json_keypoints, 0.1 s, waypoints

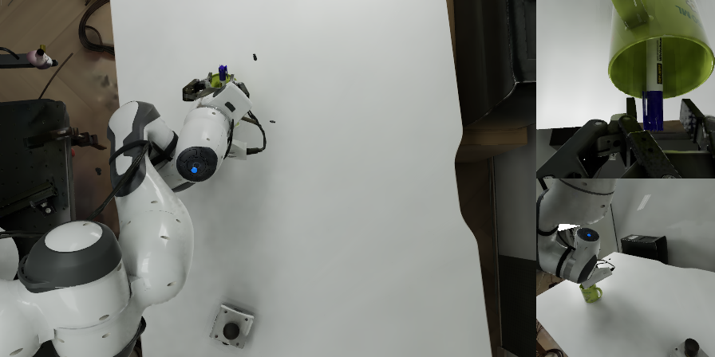R 484 336 120, 11 61 -79, -98 18 0, 44. Camera 572 21 1421, -1 7 -100, 100 -10 -1
{"arm": {"points": [470.5, 263.2, 214.7, 515.2, 330.3, 120.1, 451.8, 341.8, 120.3]}}

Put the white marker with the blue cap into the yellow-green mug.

{"arm": {"points": [470.0, 253.5, 264.9, 535.9, 316.5, 169.9, 429.2, 335.7, 170.5]}}
